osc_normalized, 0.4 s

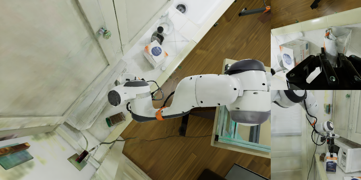R 614 26 182, -28 -38 -88, 57 67 -47, 19. Camera 612 209 1201, 3 -14 -99, -98 -21 1

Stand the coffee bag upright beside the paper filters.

[0.002, 0.003, 0.003, 0.000, 0.000, 0.000, 1.00]
